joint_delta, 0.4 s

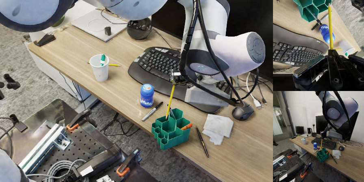R joints -8 25 -15 -110 49 115 -100, 585 -80 230, 9 61 -79, -77 54 33, 6. Camera 71 -407 817, 48 49 -73, 70 -71 -1

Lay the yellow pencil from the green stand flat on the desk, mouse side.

R501496500495501504499494
